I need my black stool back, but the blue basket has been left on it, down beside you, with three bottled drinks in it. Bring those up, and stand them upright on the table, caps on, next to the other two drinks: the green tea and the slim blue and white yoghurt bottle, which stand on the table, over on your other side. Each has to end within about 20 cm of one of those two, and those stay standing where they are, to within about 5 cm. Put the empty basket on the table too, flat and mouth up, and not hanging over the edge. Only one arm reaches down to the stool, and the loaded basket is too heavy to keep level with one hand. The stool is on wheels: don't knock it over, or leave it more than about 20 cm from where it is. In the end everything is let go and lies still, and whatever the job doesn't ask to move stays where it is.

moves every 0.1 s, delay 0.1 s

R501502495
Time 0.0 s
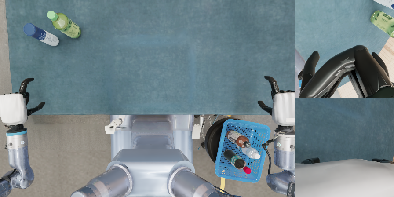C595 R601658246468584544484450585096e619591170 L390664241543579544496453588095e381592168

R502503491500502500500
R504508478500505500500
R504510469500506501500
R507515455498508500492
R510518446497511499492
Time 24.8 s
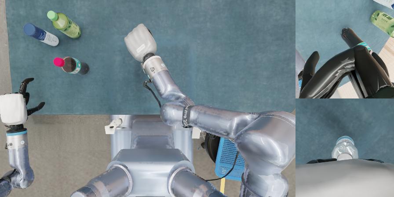C595 R487661284501600499430501572028e547570228 L390664241543579544496453588095e381592168

R430501499500489501490
R430501498501489501490
R431503497501489500490
R439507497500490500490
R447510497500491501490
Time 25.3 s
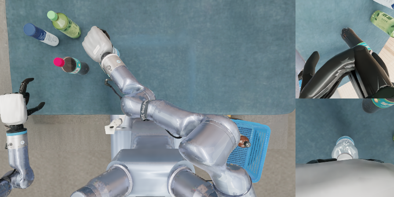C595 R452664283500600499418501557028e527579225 L390664241543579544496453588095e381592168

R464515499501494501490
R476517499501497500490
R488513500
R494507500
R498503502
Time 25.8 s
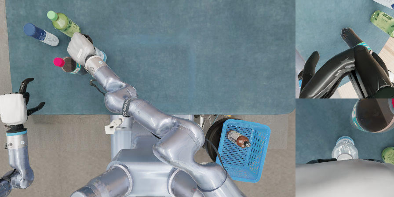C595 R438672281501600499414501550028e517591220 L390664241543579544496453588095e381592168

R499502502
R499502501
hold
hold
hold
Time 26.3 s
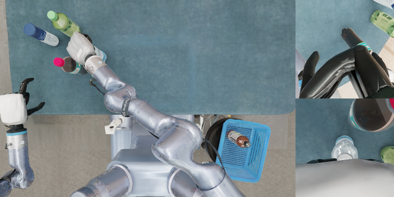C595 R438672282500600500414500551028e517592220 L390664241543579544496453588095e381592168

hold
R500501499499499500535
R500501499499499500535
R500501499500500500522
R500499500500500500506
hold
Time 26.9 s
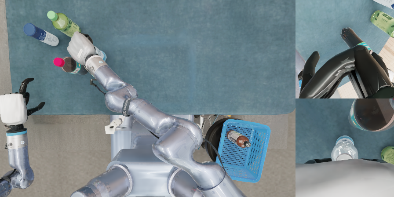C595 R438673282500600499414500550050e517593220 L390664241543579544496453588095e381592168

hold
R500498502
hold
hold
hold
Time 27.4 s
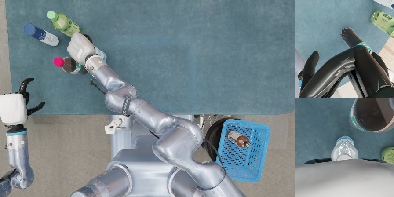C595 R438672282500600499413501550051e517592220 L390664241543579544496453588095e381592168

hold
R500495500500500500505
R500490500500500500505
R505480500501501500509
R510472501501502500508
R523469503500503501513
R535471504500505501511
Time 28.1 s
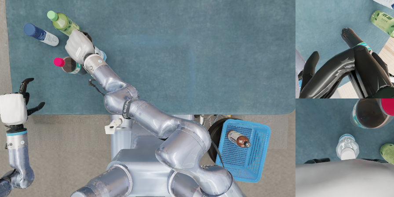C595 R441663282500600499414500551059e520583221 L390664241543579544496453588095e381592168

R551480505500507500516
R561486505500509500513
R567492504500510500511
R566493504500509500507
R566495502500509500505
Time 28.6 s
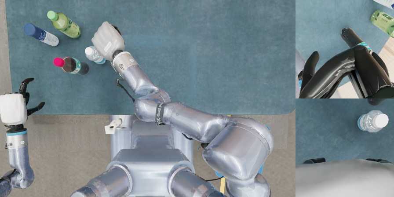C595 R469655284500600499422500563076e538568226 L390664241543579544496453588095e381592168

R567496502500510500500
R567499500500510500500
R567500500500509500500
R568502498500509500500
R568502497500510500500
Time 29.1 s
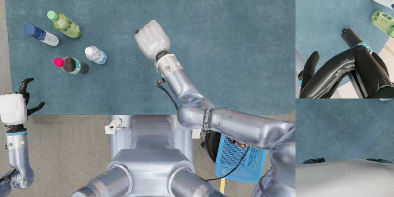C595 R503654285499600499433500574078e560562225 L390664241543579544496453588095e381592168

R568504495500510499500
R567504494500510499500
R567505491500509500500
R567505490500509500500
R568506487500510500500
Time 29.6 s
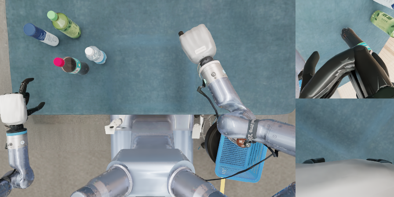C595 R537655282499600500446500584078e580561219 L390664241543579544496453588095e381592168

R566506485500510500500
R565507481500510499500
R565507479500509499500
R563507475500509500500
R562508472500510499500
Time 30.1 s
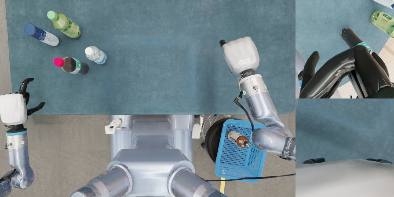C595 R570658274499600500461499592078e597561207 L390664241543579544496453588095e381592168

R560509468499511499500
R557509465499511500500
R554509460500512499500
R552510456500512499500
R545513452500513500500
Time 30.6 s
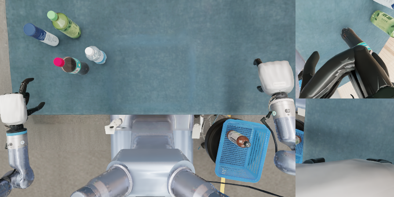C595 R599662257499600500480500598078e607563194 L390664241543579544496453588095e381592168

R544513449500513499500
R536516446500514500500
R533518444499515500500
R525521441499517501500
R520523440500518500500
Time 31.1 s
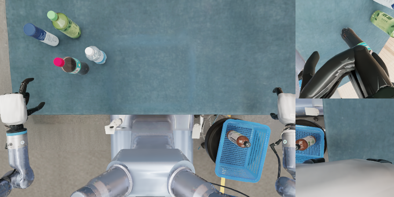C595 R620670231500600500505500600078e614572182 L390664241543579544496453588095e381592168

R512527440500519501500
R509529440500519501500
R505534441500519501500
R503537442500518500500
R499541447500517501500
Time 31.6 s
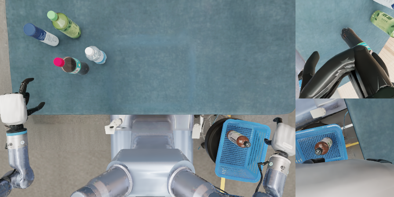C595 R627685201500600500536500593078e619593167 L390664241543579544496453588095e381592168

R498543449500517501500
R497544455500514500500
R497543460500512500500
R498538472500509500500
R498534481499506500500
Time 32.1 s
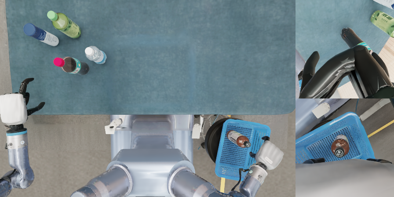C595 R627706178500600501558500581078e612615152 L390664241543579544496453588095e381592168

R498523491
R498515495
R499507499
R499503499
hold
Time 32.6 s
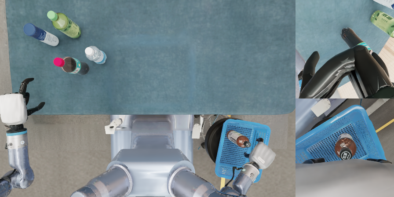C595 R626715174500600500561500579078e607623150 L390664241543579544496453588095e381592168

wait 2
R499504499
R500508499
R500517499
R500523499
R499523499500501500496
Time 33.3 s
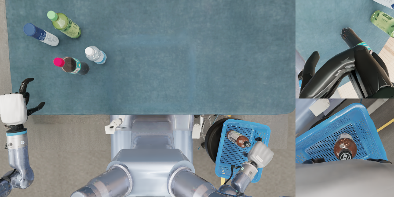C595 R627720174500600500561500579078e605626149 L390664241543579544496453588095e381592168

R500520499
R500514499
R499509499
R499504499500500500460
R499501500500500500460
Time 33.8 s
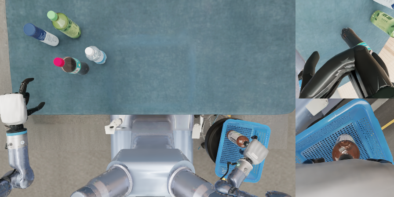C595 R627727174500600500562500579065e600632149 L390664241543579544496453588095e381592168

R500500500500500500460
R500500500500500500466
R500500500500500500476
R500500500500500500476
R500500500500500500476
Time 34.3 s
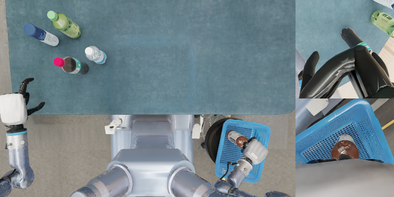C595 R627728174500600500562500579029e600631149 L390664241543579544496453588095e381592168

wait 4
R500495500
R500490500
R502477501
R504466503
R505453507501497499490
R505444511501495499490
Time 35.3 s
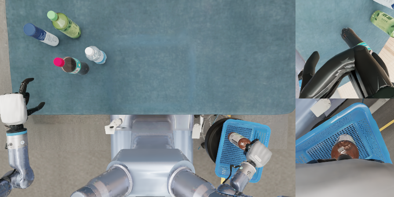C595 R626718174498600499562502579029e606623150 L390664241543579544496453588095e381592168

R508437518501492499490
R508436523501490499490
R509436528501487499490
R509437529501485499490
R508439532500484498490
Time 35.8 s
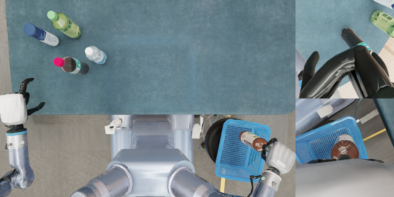C595 R628687184498600500547501588029e617597156 L390664241543579544496453588095e381592168

R507441533500483499490
R503445541501482499490
R502450547500481497490
R495462556500481499490
R491471560500481498490
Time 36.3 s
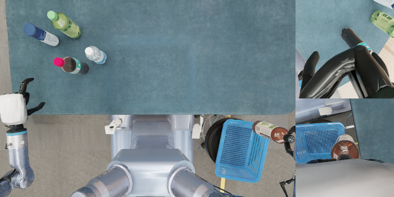C595 R628661205498600500518501598029e614564170 L390664241543579544496453588095e381592168

R483481563501482498490
R479488565501484499490
R473494563501486500490
R469496562501487499490
R463497559501488500490
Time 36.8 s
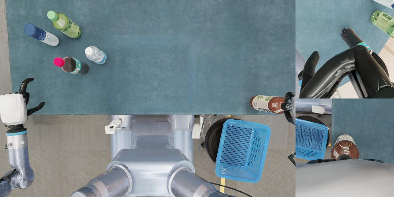C595 R618654236500600499490501599029e606553180 L390664241543579544496453588095e381592168

R458498557501489501490
R454498553501489500490
R451498550501490500490
R446497546501491501490
R442497542501491502490
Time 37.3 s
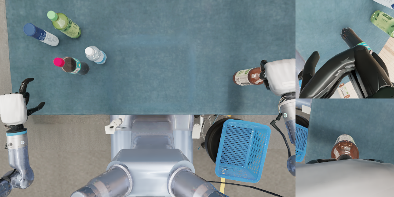C595 R596654262501600499472501596029e602554192 L390664241543579544496453588095e381592168

R439496537501491502490
R439496535501492501490
R437495532501492501490
R435495529501492501490
R434495526501492500490
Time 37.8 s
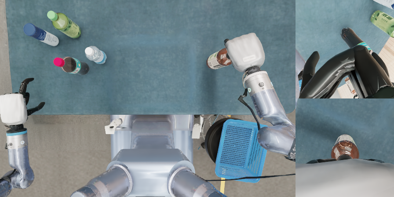C595 R565654278500600499458501591029e593557208 L390664241543579544496453588095e381592168

R434495524501492500490
R433494522501492501490
R433494521501491501490
R432495519501491500490
R432495518501491500490
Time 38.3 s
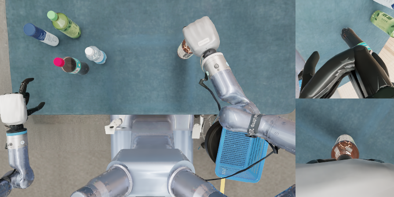C595 R532653288500600499446501584029e574559220 L390664241543579544496453588095e381592168

R431496516501491501490
R432496515502491501490
R432498514501491500490
R432499513501491500490
R431499512501491500490
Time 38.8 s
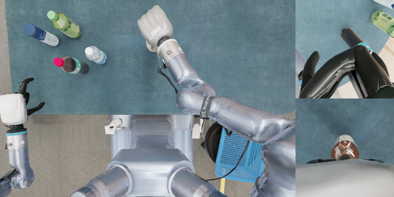C595 R498653295500600499434501575029e553563226 L390664241543579544496453588095e381592168

R432500511501491500490
R432501510501491500490
R434503509501492500490
R441507508501493500490
R448511507501493500490
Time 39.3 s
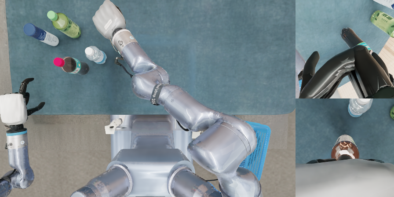C595 R464655299500600499423501564029e530574225 L390664241543579544496453588095e381592168

R465515505501495500490
R478517503501497500490
R490513503
R495507502
R498502503
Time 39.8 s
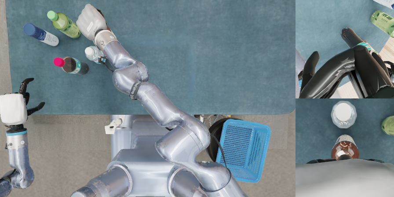C595 R450664300501600499419501559029e519589221 L390664241543579544496453588095e381592168

R499501503
R500499503
R500498503
R500497503
R500497502
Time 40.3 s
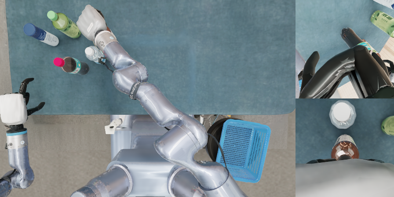C595 R450665300500600499419501559029e518591221 L390664241543579544496453588095e381592168

R500497502
R500497502
R500497502
R500497502
R500498502
hold
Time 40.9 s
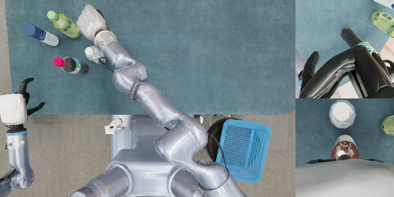C595 R450665300500600499419501559029e519591221 L390664241543579544496453588095e381592168

hold
hold
hold
R500500500500499500533
R500500500500499500533
R500500500500500501521
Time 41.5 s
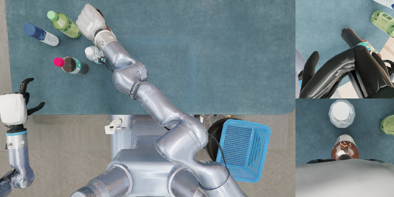C595 R450664301500600500419500559039e519591221 L390664241543579544496453588095e381592168

R500503498499500500506
R501503498
R500501498
R499501498
hold
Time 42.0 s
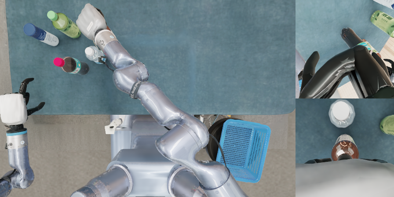C595 R450664301500600500419500559050e519590221 L390664241543579544496453588095e381592168

hold
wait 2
R500496500500500500505
R500491500500500500505
R503478499501500500507
R505468497501499500506
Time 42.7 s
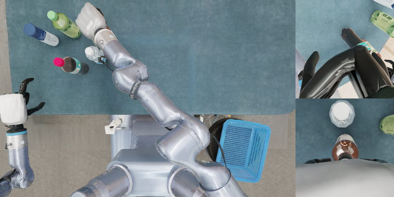C595 R450662301500600499419500559052e520587222 L390664241543579544496453588095e381592168

R513467492501499500508
R521472488500498500507
R534485479500497501510
R544492475500497501509
R551500470499496500510
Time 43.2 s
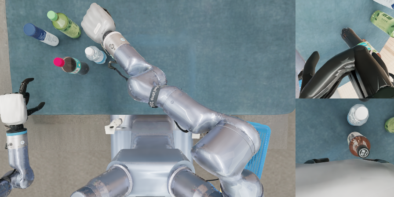C595 R462650293500600500417500556062e535570225 L390664241543579544496453588095e381592168

R554502468500496500508
R557508467499497500505
R555510467498496499500
R555514467496496497500
R553516466496497496500
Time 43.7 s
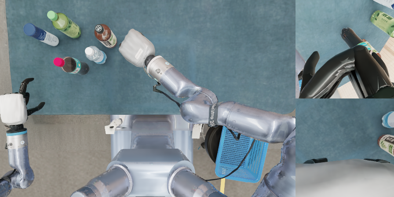C595 R490655276503600497413504549067e565565226 L390664241543579544496453588095e381592168

R553517465495497496500
R553518465494496495500
R553520465494496494500
R551521463494496494500
R550522462493497493500
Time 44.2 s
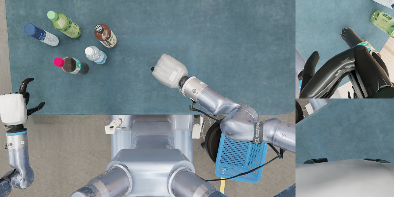C595 R517664258512599488410516541067e588566218 L390664241543579544496453588095e381592168

R550522463493497493500
R549523462494496492500
R549525461494496492500
R546525460493496492500
R547526459493497492500
